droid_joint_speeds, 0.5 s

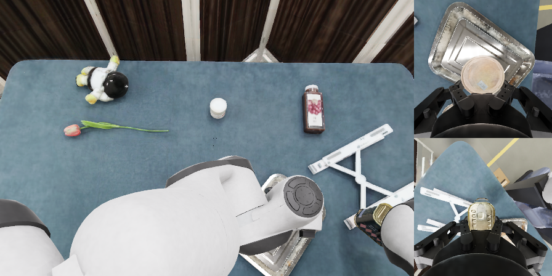R joints -19 -19 -5 -160 -3 141 60, 338 -404 180, 1 0 -100, -80 60 -1, 51. L joints -29 24 -19 -131 17 153 -15, 339 -151 46, -1 0 -100, -100 3 1, 85. Camera 236 2 843, 38 3 -93, 10 -99 1

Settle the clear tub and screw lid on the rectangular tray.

[0.00, 0.00, 0.00, 0.00, 0.00, 0.00, 0.00, 0.88, 0.00, 0.00, 0.00, 0.00, 0.00, -0.01, -0.01, 0.49]
